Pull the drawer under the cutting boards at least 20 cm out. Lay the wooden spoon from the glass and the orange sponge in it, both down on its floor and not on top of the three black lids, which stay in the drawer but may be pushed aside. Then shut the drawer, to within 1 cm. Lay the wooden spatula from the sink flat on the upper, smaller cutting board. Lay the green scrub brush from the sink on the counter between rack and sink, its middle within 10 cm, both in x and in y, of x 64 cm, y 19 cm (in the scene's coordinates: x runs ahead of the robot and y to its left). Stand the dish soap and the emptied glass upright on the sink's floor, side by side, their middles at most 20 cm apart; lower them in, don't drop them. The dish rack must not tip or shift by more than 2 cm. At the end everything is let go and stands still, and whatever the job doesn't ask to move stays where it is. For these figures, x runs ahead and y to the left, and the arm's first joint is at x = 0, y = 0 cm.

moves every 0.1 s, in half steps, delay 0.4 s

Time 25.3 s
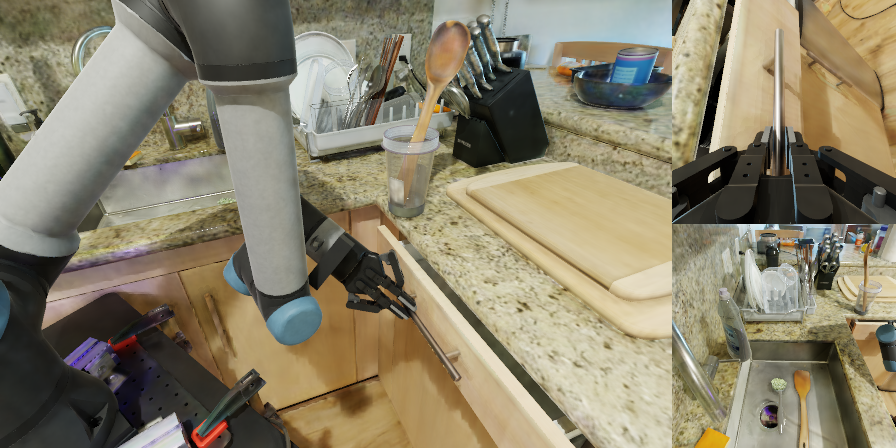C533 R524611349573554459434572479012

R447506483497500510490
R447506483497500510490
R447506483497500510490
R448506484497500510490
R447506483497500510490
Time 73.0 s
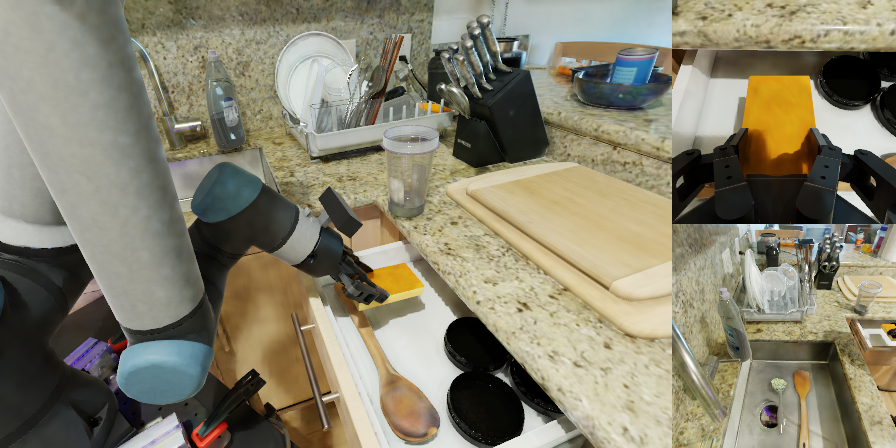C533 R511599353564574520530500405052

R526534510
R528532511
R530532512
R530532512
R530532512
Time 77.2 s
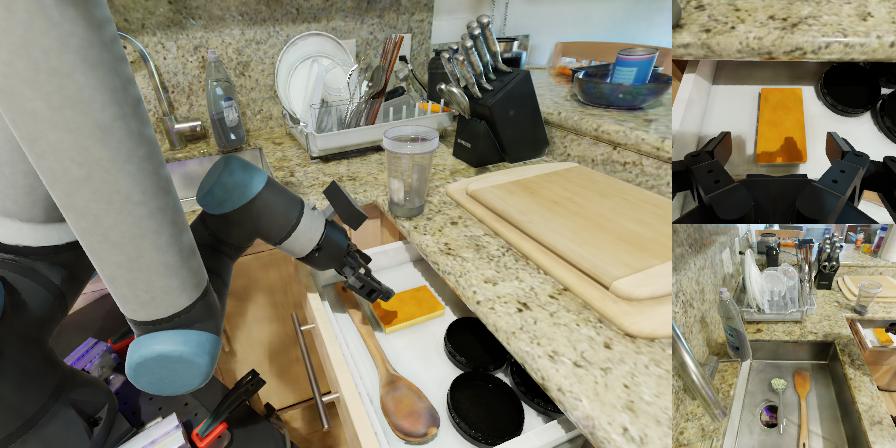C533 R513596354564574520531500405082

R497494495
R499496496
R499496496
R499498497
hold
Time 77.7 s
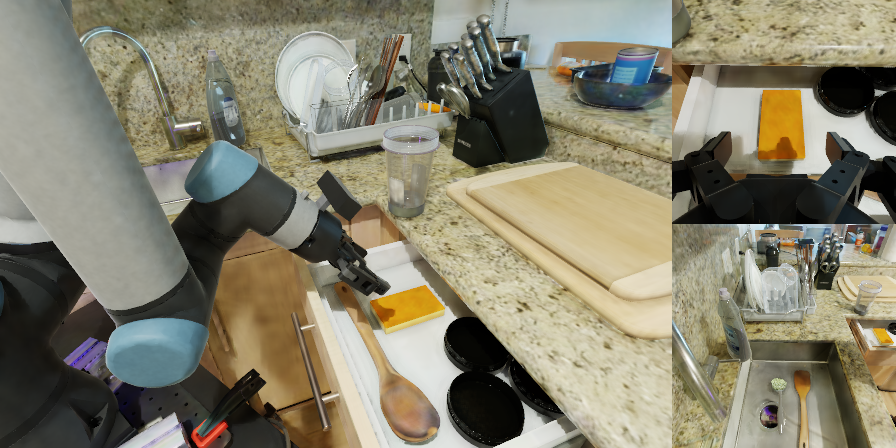C533 R511593354564574520531500405082

hold
hold
hold
R489500496498500508460
R477498493495500515460
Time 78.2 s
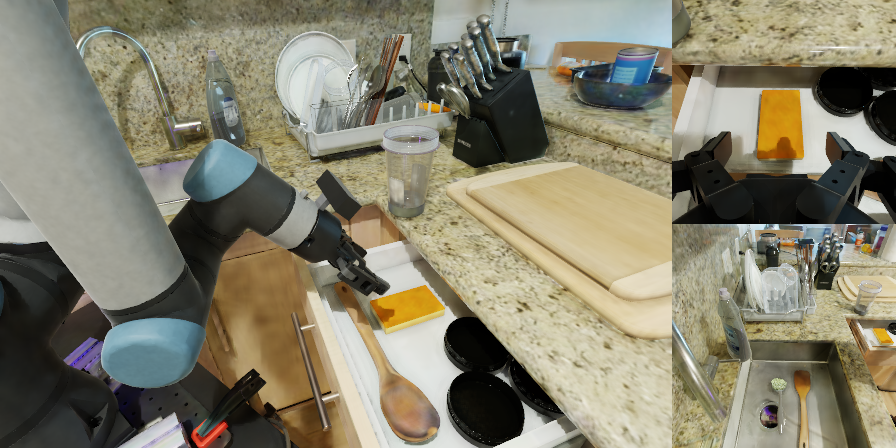C533 R511592353564574520531500405082

R466498489493500521460
R464496489493500523490
R461496485492500525460
R457496484492500525460
R455496484492500527460
R453496483492500527460
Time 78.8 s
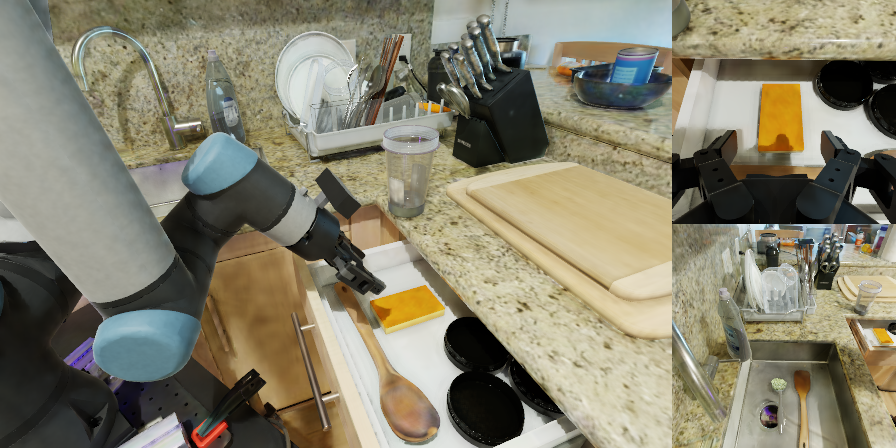C533 R509592353560578519531500405065

R453496483492502527463
R453496483491502529475
R453494483489502528490
R455494484490500526500
R455494484490500526500
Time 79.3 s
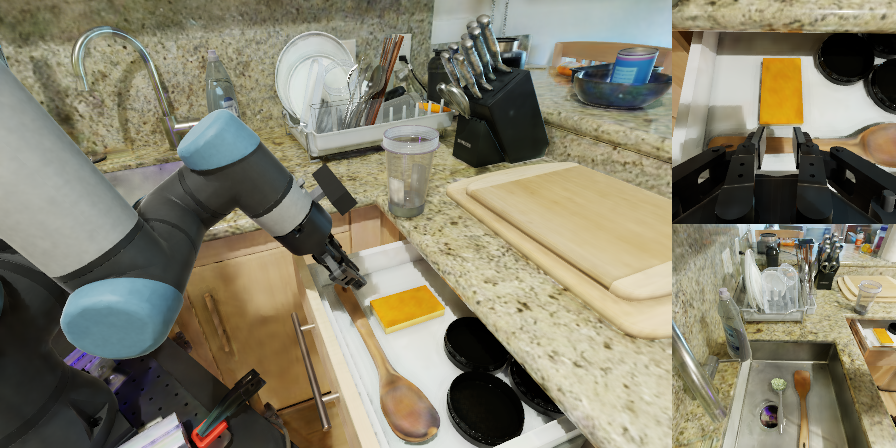C533 R502592350549586516531500405017

R454496486492500525500
R454498486492500525500
R454500486492500525499
R456504486493500523499
R456506486491500520499
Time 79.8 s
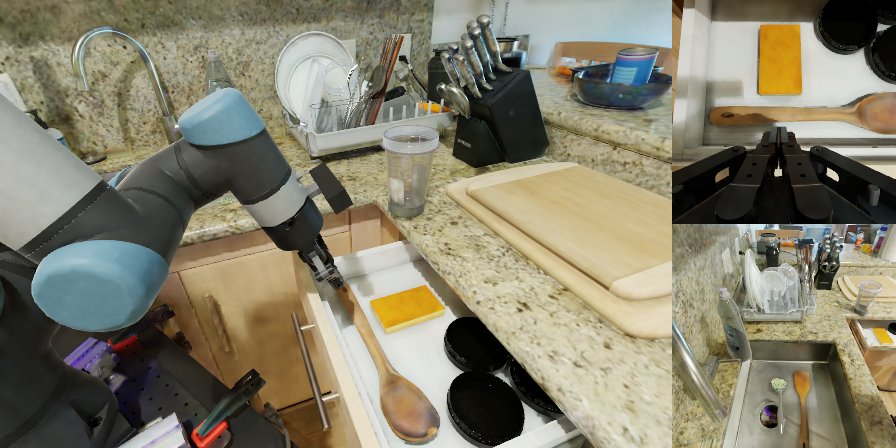C533 R495591348536593512530500405001

R459510485492500518499
R459512485492498518499
R458514487495498517499
R458516487495498515499
R460518487495500515499
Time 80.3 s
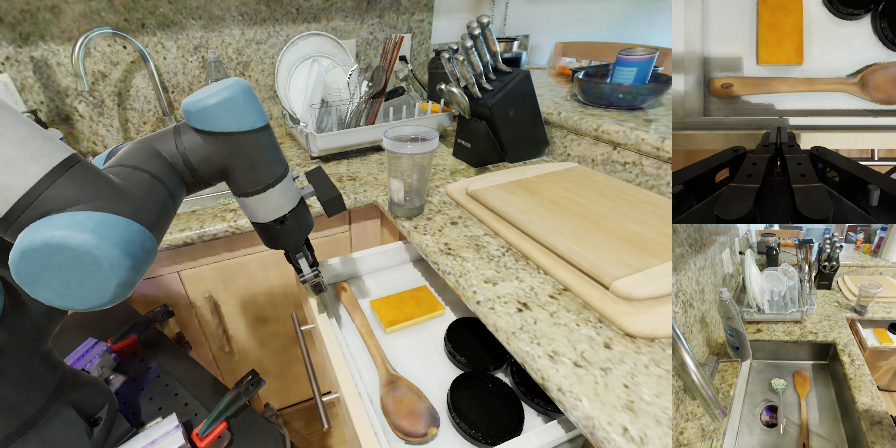C533 R487592345523597508530500405001

R461520485496500513499
R461522485494500513499
R459522485494500513499
R461526485494500513499
R460528487496500513499
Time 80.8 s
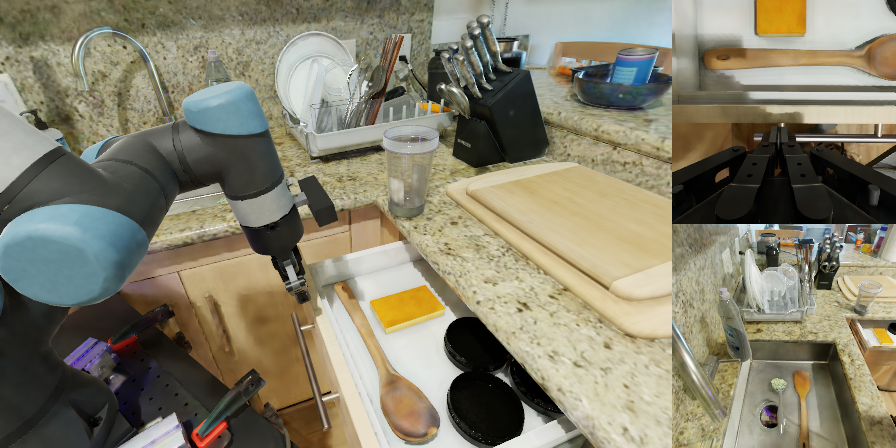C533 R481594344515599505531500405001

R464532489496500511499
R468536490496500511499
R474540490497500510499
R478544491498500508499
R485546493
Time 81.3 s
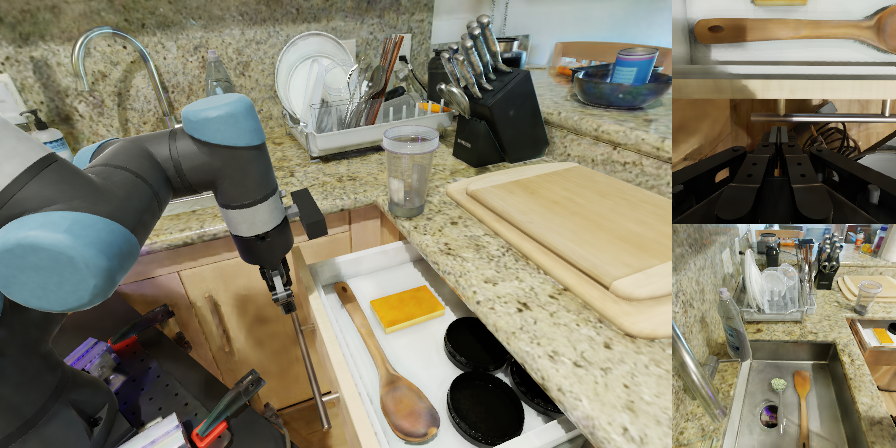C533 R475598342509600503530500405001

R489548494
R495550496
R497550497
R501548498
R504546501
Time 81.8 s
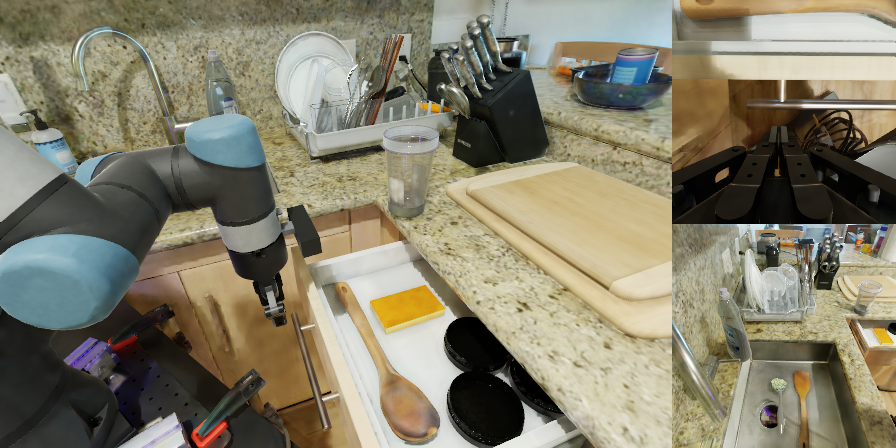C533 R471604340504600502530501405001

R511538504
R517530505
R525520508499500497499
R531512510
R538508512500500494499
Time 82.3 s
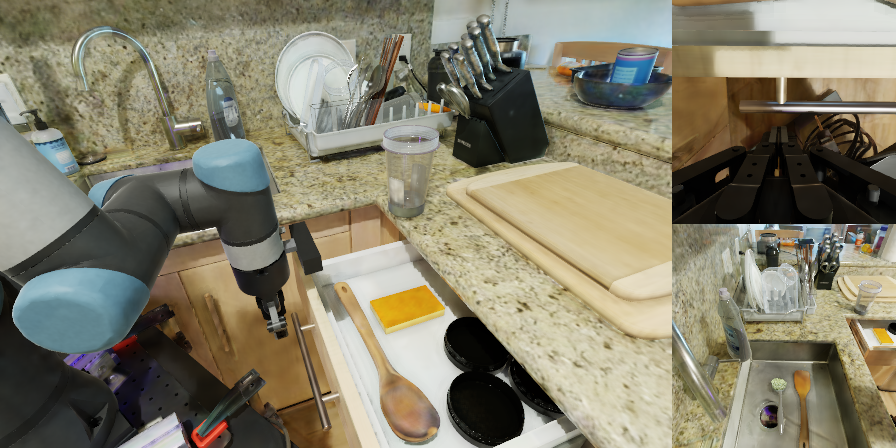C533 R471611340504600502530501405001

R542504513500500492499
R546504514503500490499
R548502515503500490499
R550502516504500489499
R552502516504500489499
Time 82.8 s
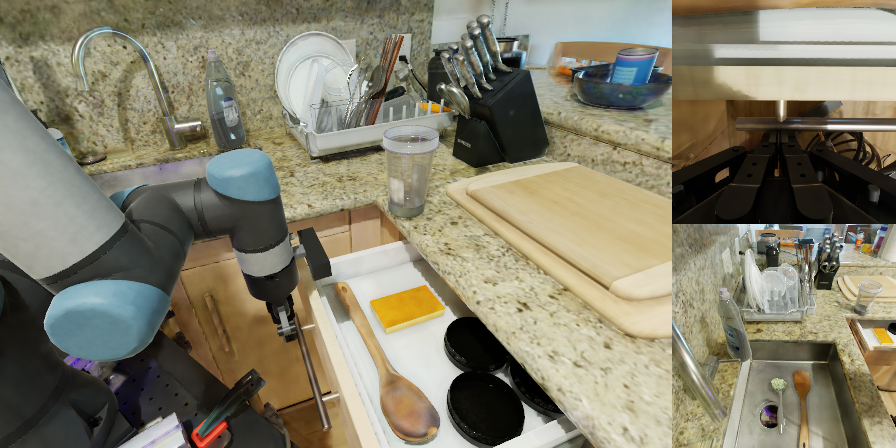C533 R474614341505600502530500405001

R551502518504500489499
R551502518504500489499
R551502518504500489499
R551502518504500487499
R553502519504500487499
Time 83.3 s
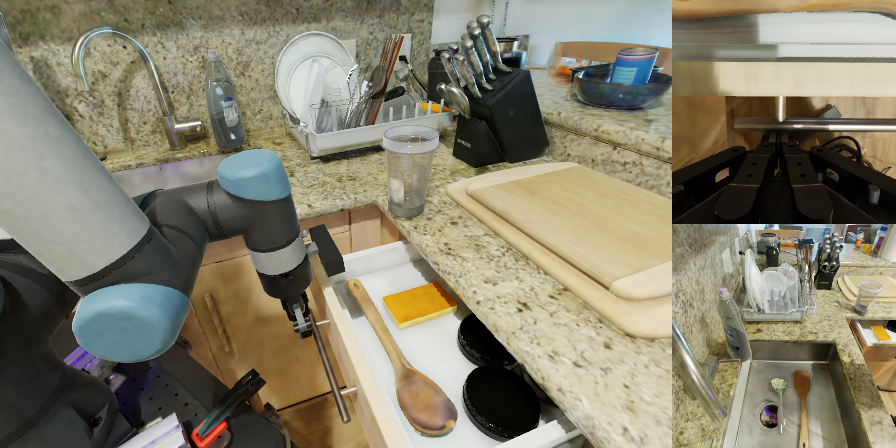C533 R481614343509600503530500405001

R551502518504500487499
R551502518505500485499
R551502518505500485499
R553502519505500483499
R551502518505500485499
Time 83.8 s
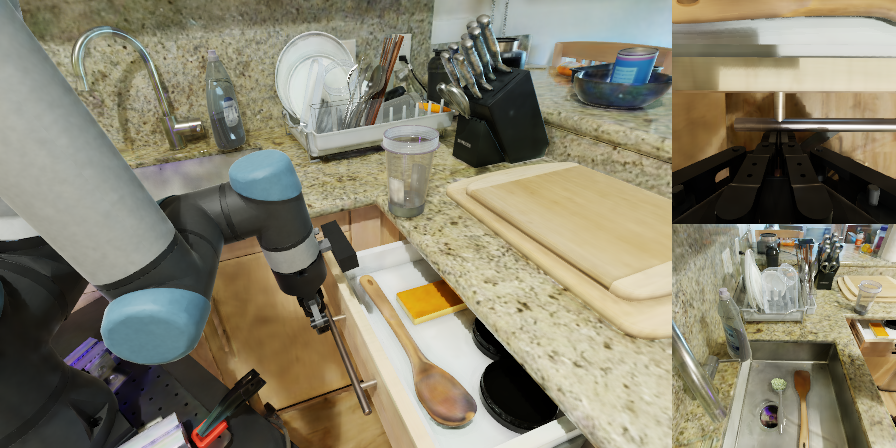C533 R488614345515599505530500405001

R551502518505500483499
R551502518505500483499
R553502519505500483499
R551502518505500483499
R551502518505500483499
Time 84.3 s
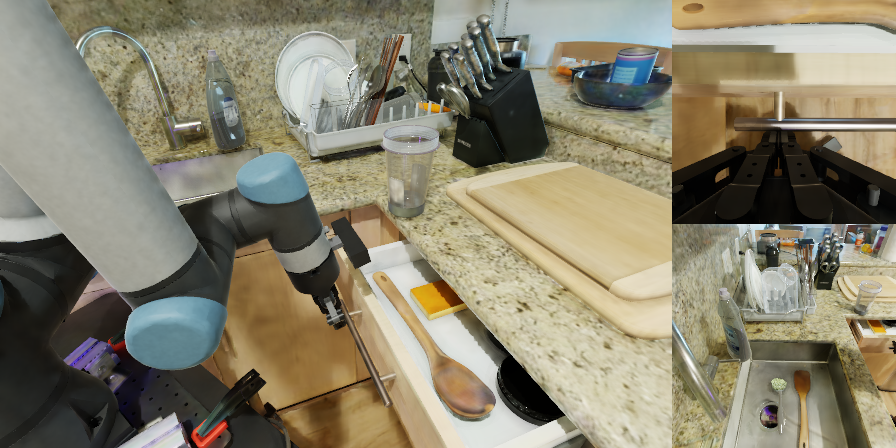C533 R495614348523597508530500405001

R551502518505500483499
R553502519505500483499
R551502518505500485499
R551502518505500483499
R551502518505500483499
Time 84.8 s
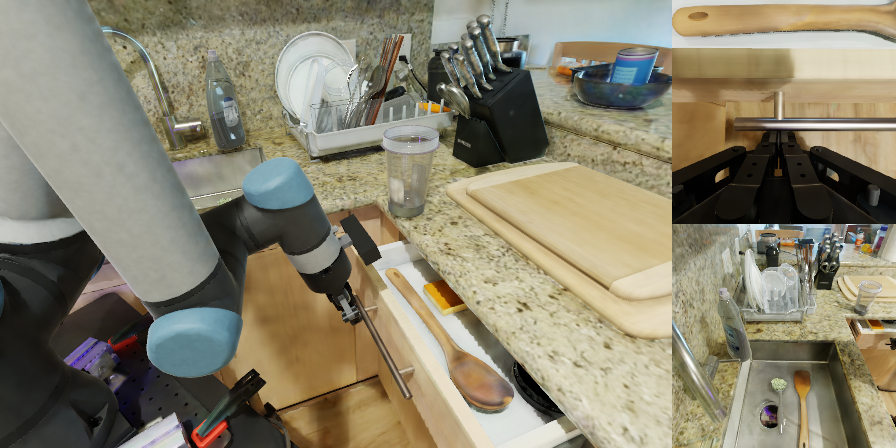C533 R503615350532594510530500405001

R551502518505500483499
R551502518505500483499
R551504518505500483499
R551504518505500483499
R551504518505500483499
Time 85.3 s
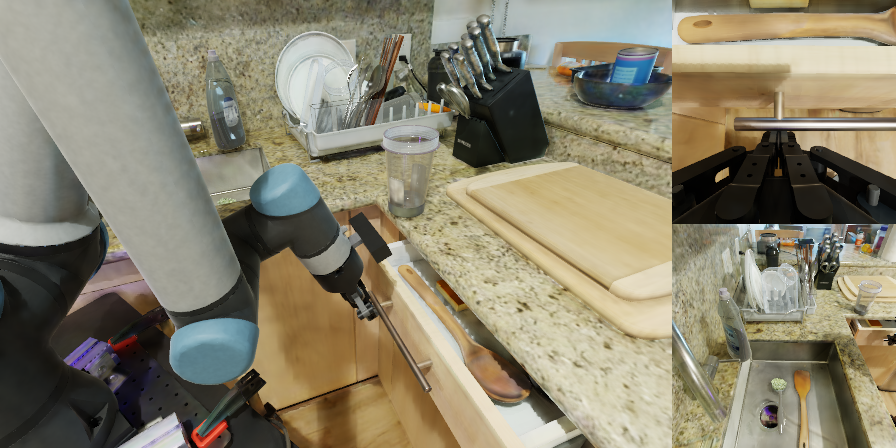C533 R510615352539591513530500405001

R550502520505500483499
R550502520505500483499
R550502520505500483499
R550502520505500485499
R548502519505500485499
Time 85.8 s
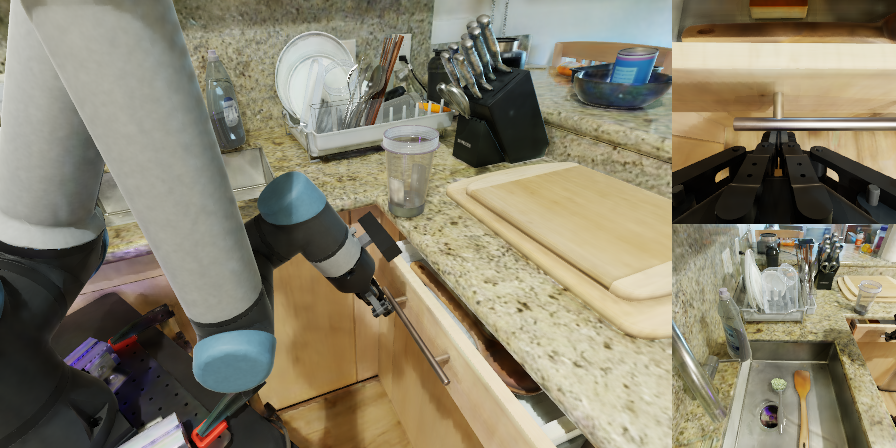C533 R517615354547587515530500405001

R548502519504500487499
R546502519504500487499
R545502518504500489499
R543502518503500490499
R537502516502500492499
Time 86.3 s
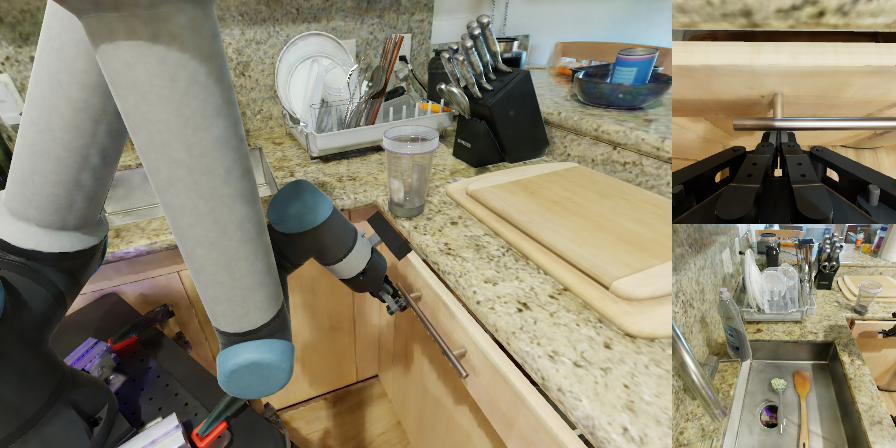C533 R524615357553583517530500405001

R533502515
R527502513
R526502512
R518502510
R512502508
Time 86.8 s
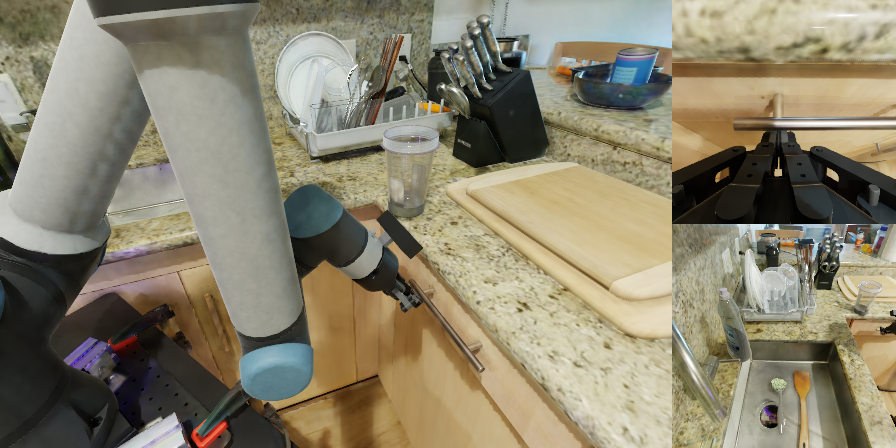C533 R530615359558580518530500405001

R508502507
R505502506
R495500503
R484500499
R475498494
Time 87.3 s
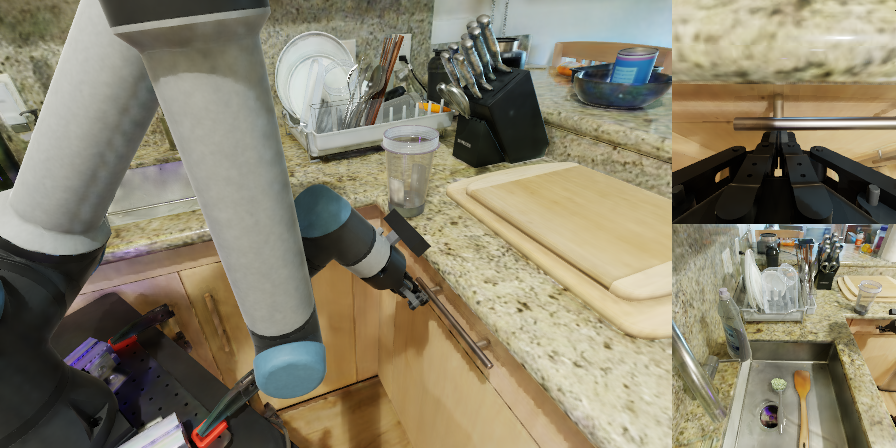C533 R533615360559579518530500405001

R465496491
R462492488500500500540
R462486488500500500540
R464478487500500500540
R468472488500500500540
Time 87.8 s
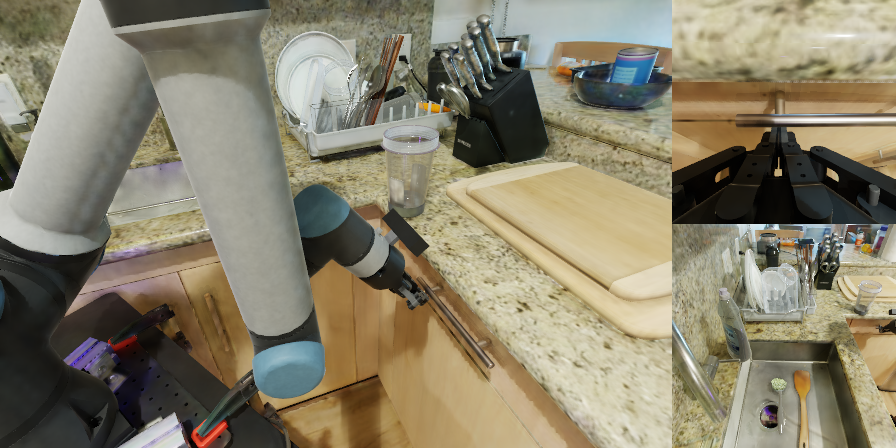C533 R533615360559579518530500405001

R472466489500500500535
R476464490500500500520
R478462491
R480460491
R480460491
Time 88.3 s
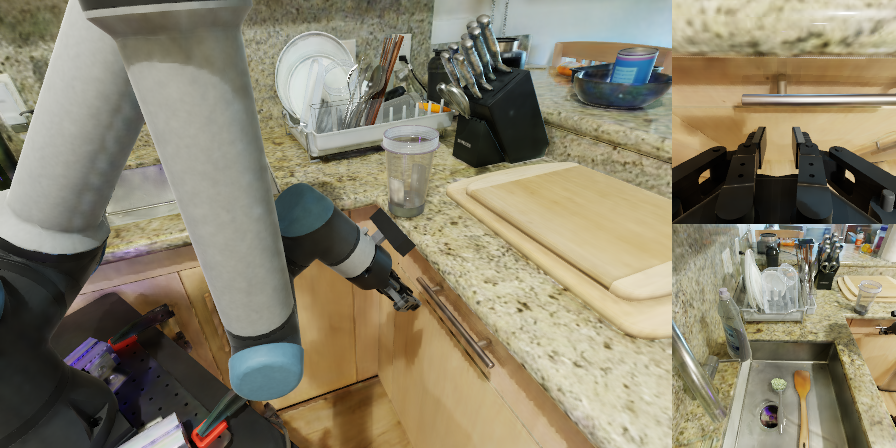C533 R527614358559579518530500405032

R480458490
R482458490
R482458490
R483462493
R483466493
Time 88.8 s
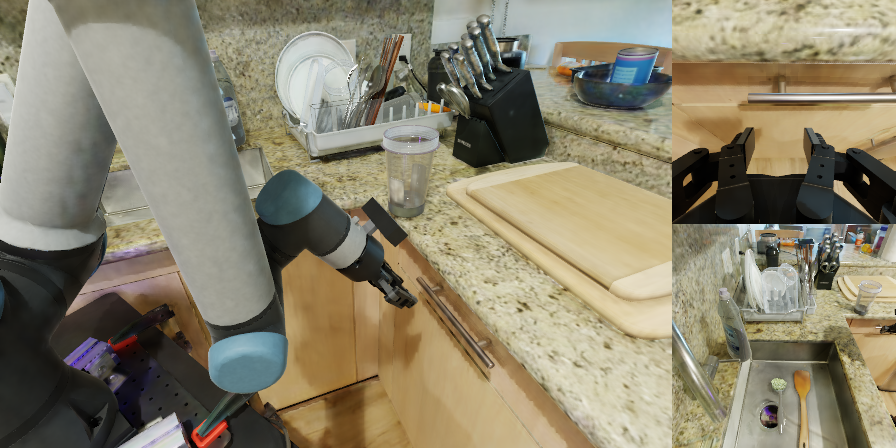C533 R524608358559579519530500405044

R487476494
R491484495
R493492496
R497496497
R497498497
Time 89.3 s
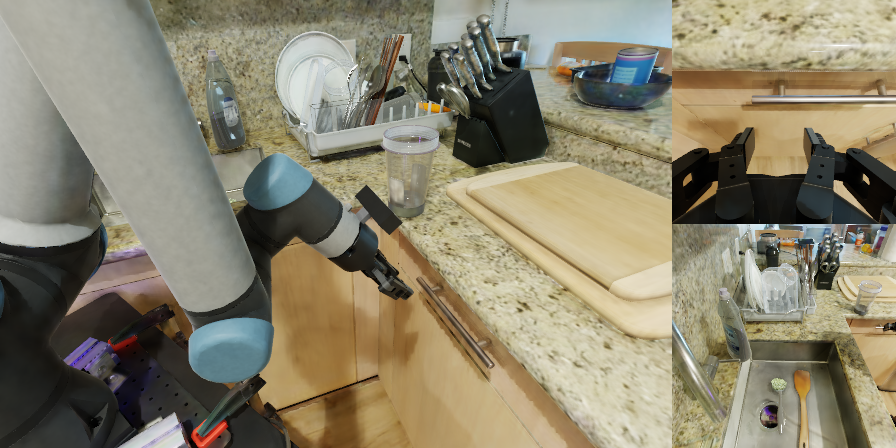C533 R522602357559579519530500405044

R497498497
R497498497
hold
hold
hold
hold
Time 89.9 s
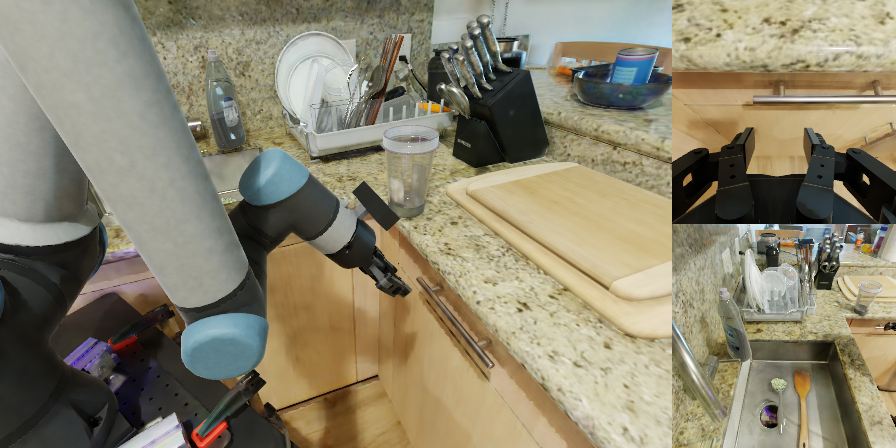C533 R521601356559579519530500405044

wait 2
R498498512
R487490540501498503500
R467476584504498508500
R440458632505498512500
R404436677506498514500
R367412710507498517500
R385424671505500512500
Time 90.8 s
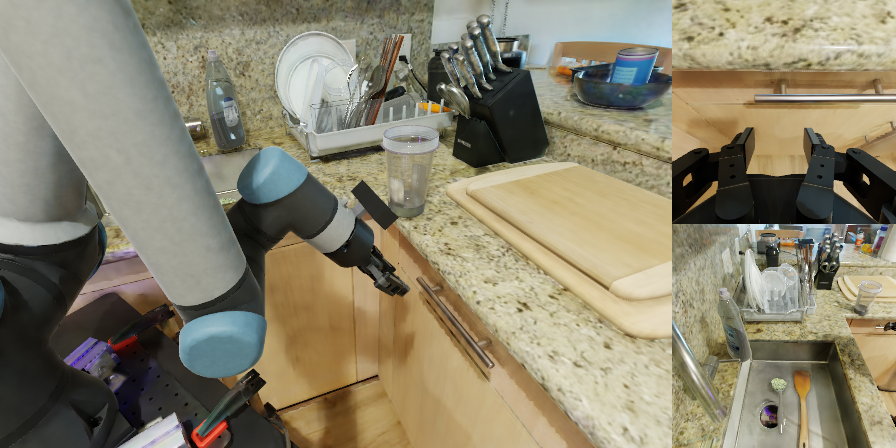C533 R520600358558579519530500405044

R354408678505500510500
R323394675503500509500
R352412636502500507500
R324396633503498505500
R309388620
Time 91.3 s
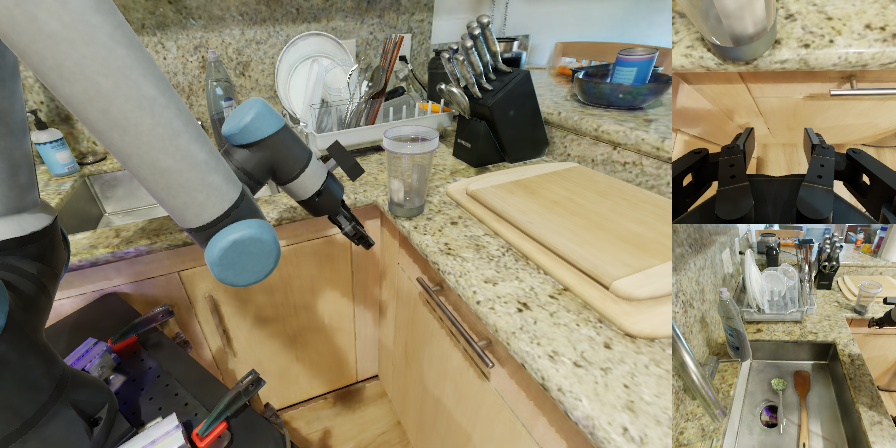C533 R506592382552583522531505405044

R346410590
R339406577504498501500
R353414561
R377426545
R411446531
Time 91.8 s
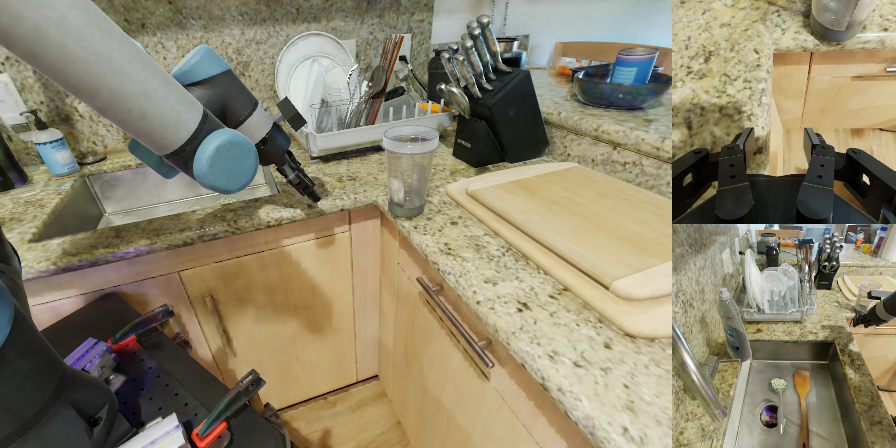C533 R482577404548585523531508405044

R446466519
R472480510
R486488506
R494492505
R496494505
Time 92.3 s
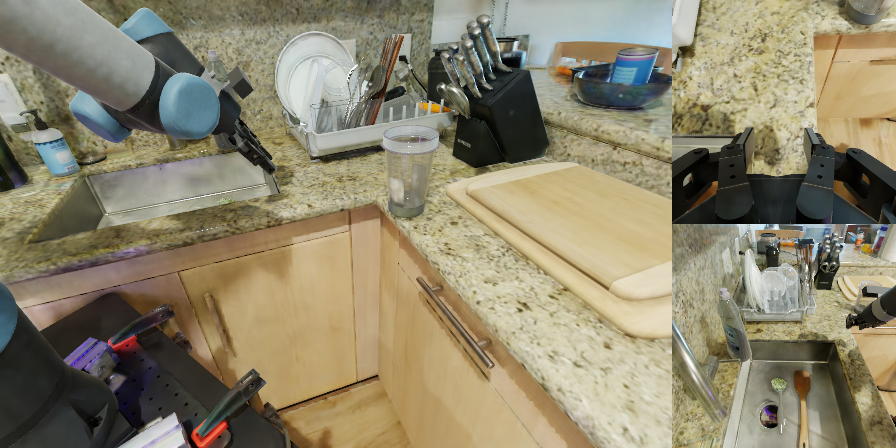C533 R462566412548585524532509406044

R499496504
hold
hold
hold
hold
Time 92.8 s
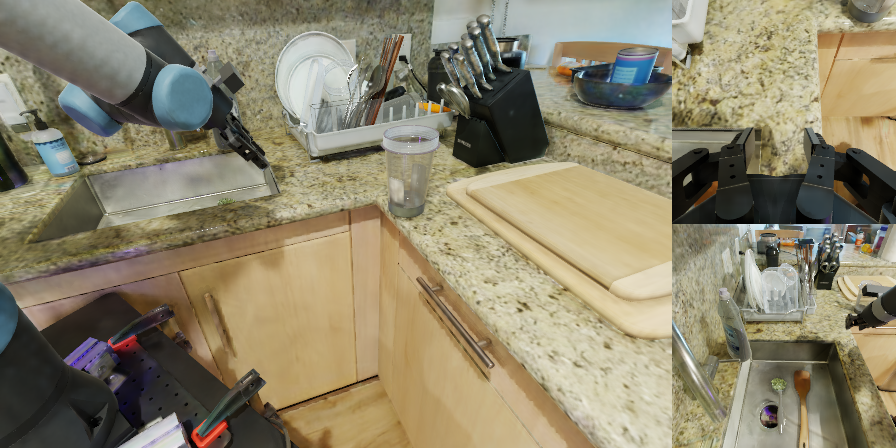C533 R459564413548584524532509406044

hold
R488514513501500504500
R453546550499498516500
R395596599494496534500
R325654642486494552500
R342638622488496546500
R290674629478498556500
R336634589482500543500
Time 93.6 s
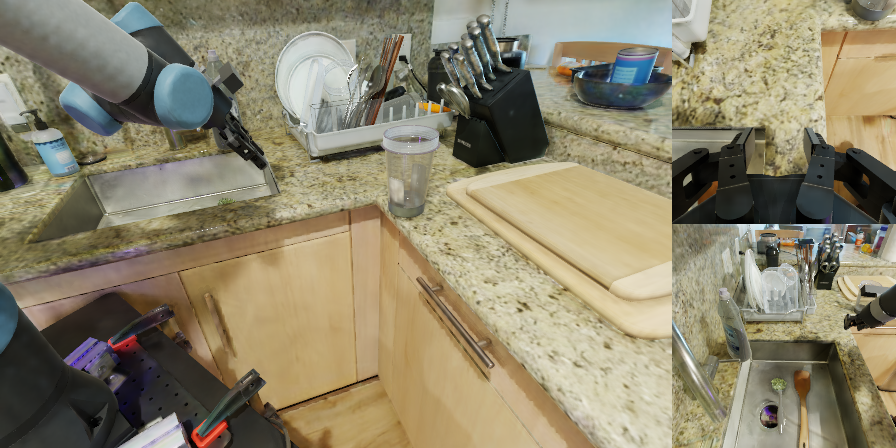C533 R457566415546585525532510406044

R290666587472502548500
R338628560478502535500
R303654553472504537500
R295656538468506536500
R335626526475504528500
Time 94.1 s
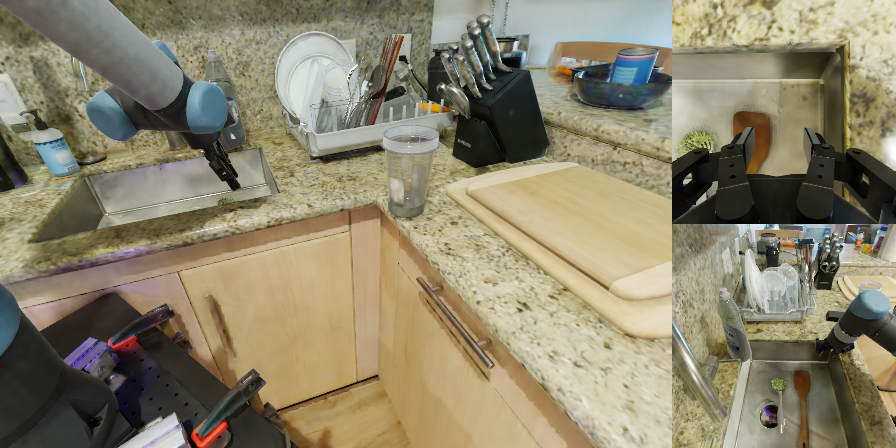C533 R432587434523595519531511406044

R362606513476504522500
R410570505485502514500
R446544500489502509500
R471526499494502505500
R486514498
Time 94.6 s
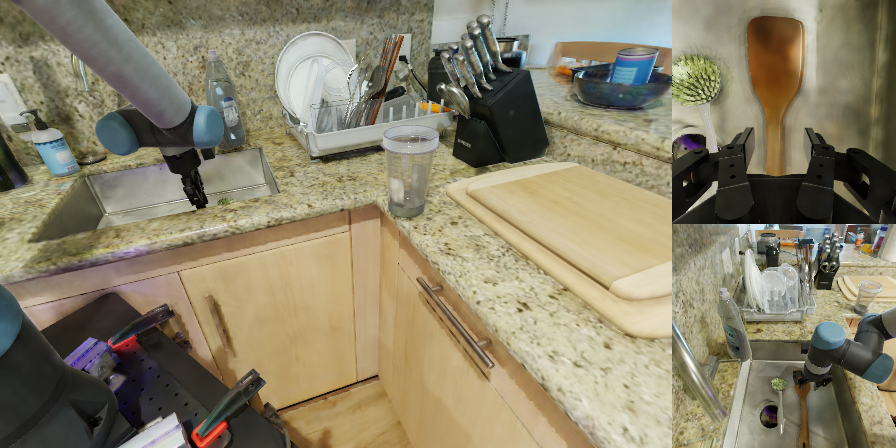C533 R405608442505600506528504404044

R492510498
R495508496
R497506497
R499504497
hold
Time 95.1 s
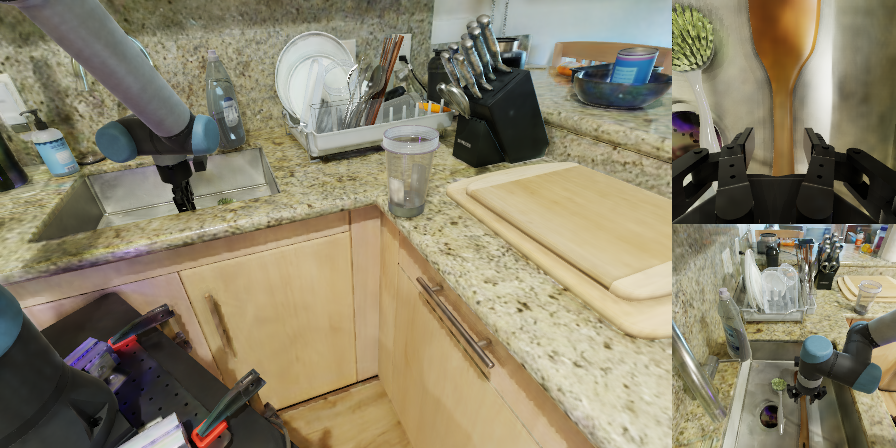C533 R396614443501600501526500404044

hold
hold
hold
R501508498
R499516496
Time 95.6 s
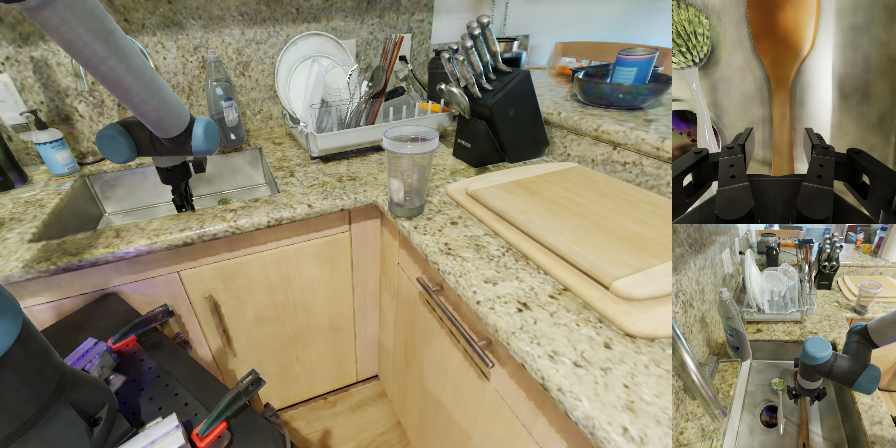C533 R396615443500600500526500403044

R500526494500498500500
R498534493
R498540493
R499542496
R499542496
R499540497
R499536497
R501534498
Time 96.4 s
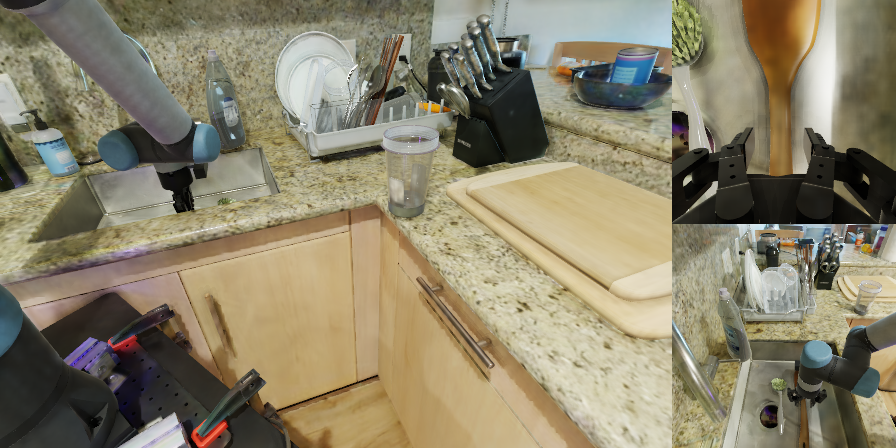C533 R396619442500600500527500404044

R500524500500498500460
R500516500500498500460
R500510500500498500460
R500504500
R500502500500500500465
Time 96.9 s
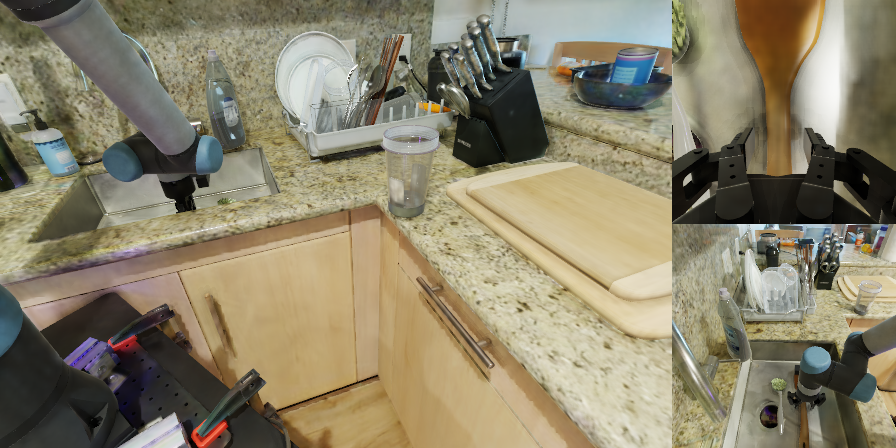C533 R396624442500600500527500404044

R499498497500500500477
R499498497500500500477
R499498497500500500477
hold
hold
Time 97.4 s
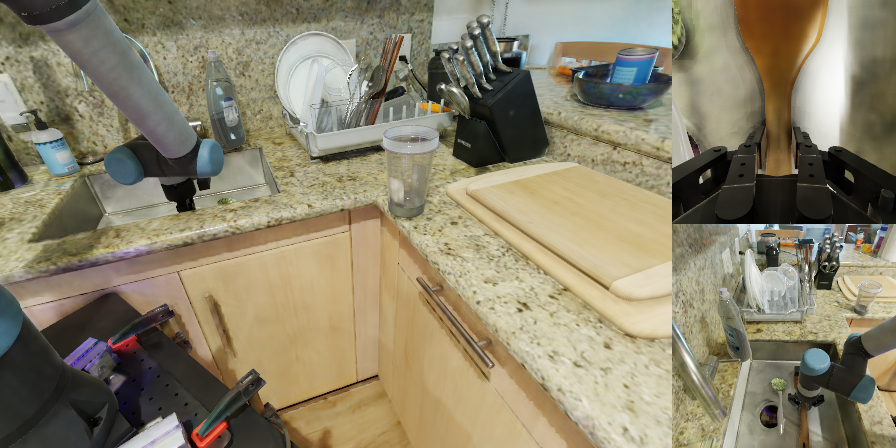C533 R396626442500600500527500404023

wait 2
R499490497
R499482497
R499470497
R500460500
R500454500
R500452500
R499454502
R499458502
R501468504
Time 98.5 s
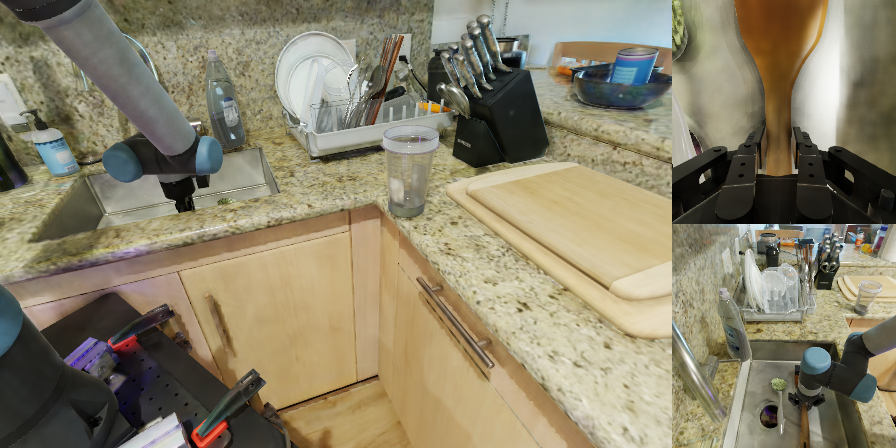C533 R396624441500600500527500404023

R501476504
R501482504
R501486504
R501488504
R501490504
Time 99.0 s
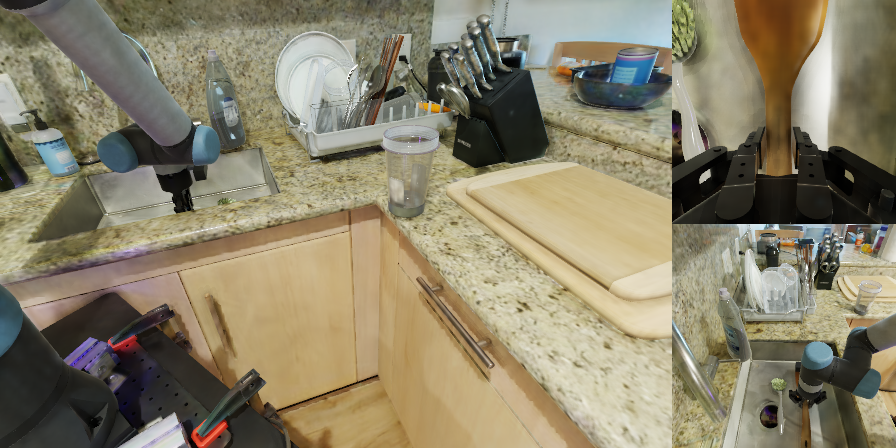C533 R396619441500600500527500404023

R501490504
R501492504
R499496502
hold
hold
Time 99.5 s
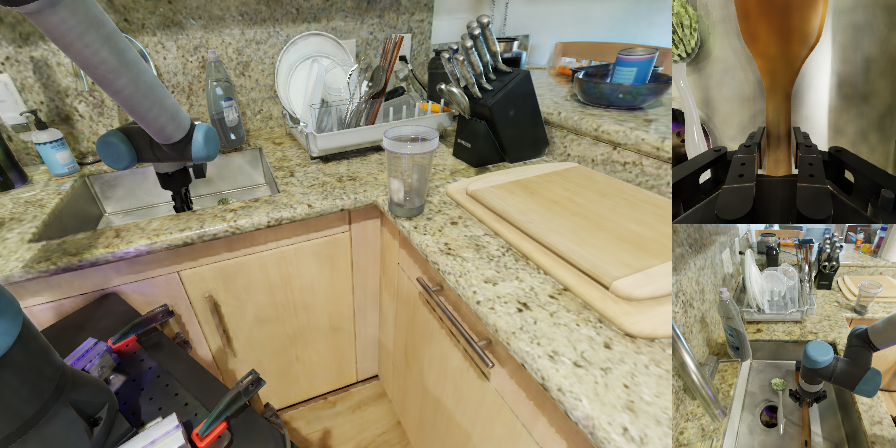C533 R396617441500600500527500404023

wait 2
R507484498
R526438496
R553372485
R580304464
R599248439
R583290444
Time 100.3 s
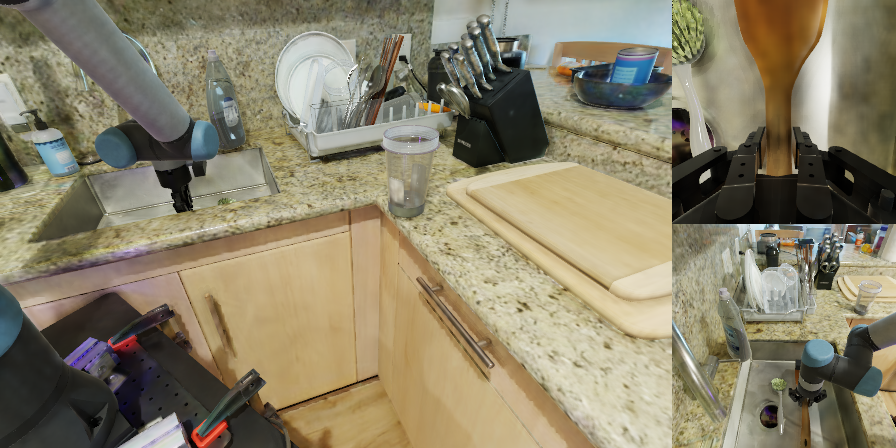C533 R396616441500600500527500404023

R582276421500502500490
R574282404
R565292393
R551328403
R535382429
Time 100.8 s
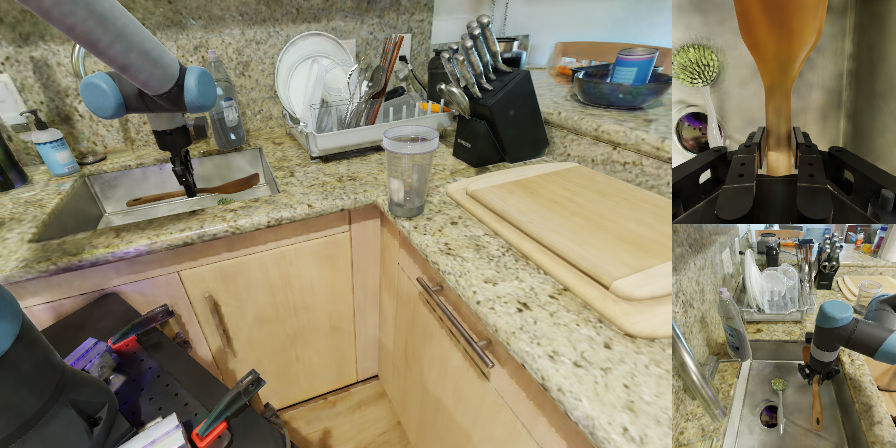C533 R406589436500600500527500404023

R521430454
R512464476
R508484488
R506492495
R505496497
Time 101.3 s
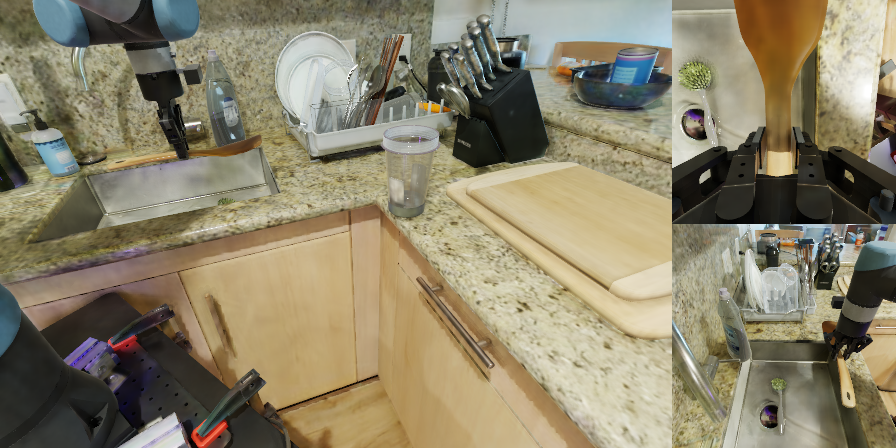C533 R415560422500600500527500404023

R504498499
hold
hold
hold
hold
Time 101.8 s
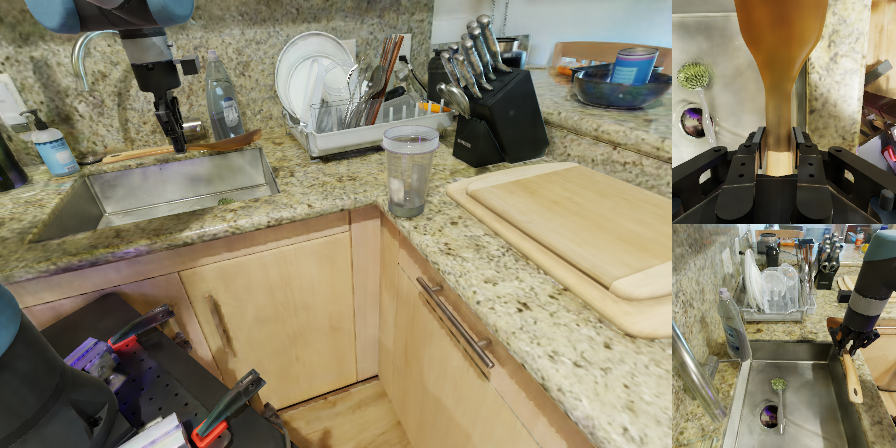C533 R416558421500600500527500404023

hold
R515496507500506500490
R561480519500518500490
R630458534500536500490
R715430544500558500490
R692440537500552500490
R756420526500566500490
R699440514499550502490
R766420495499566502490
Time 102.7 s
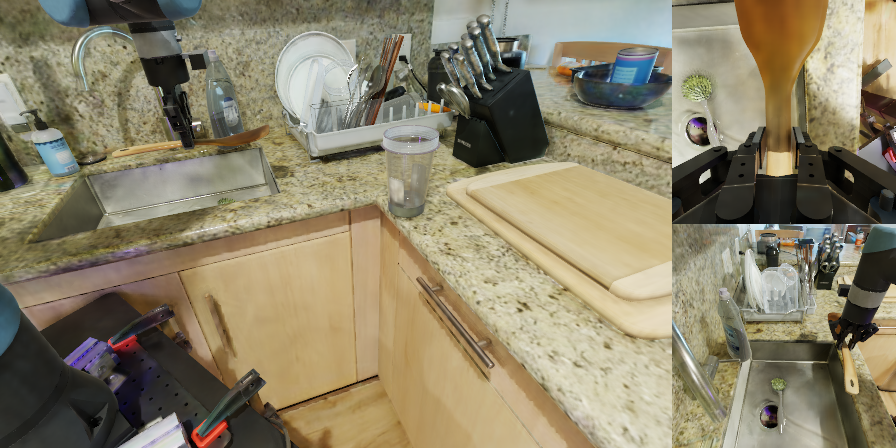C533 R423555423500600501520501402023

R707440489499552502490
R774420460497570501490
R713438462497554501490
R775420425497570501490
R711440434500554500490
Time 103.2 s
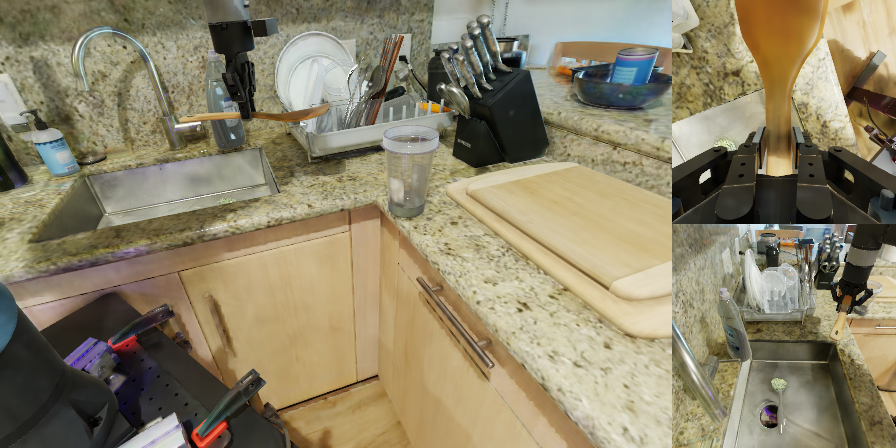C533 R457544427500600501490501401023

R759426395500568500490
R697446413500552500490
R727434377499562502490
R669452402499548502490
R685446378499554502490
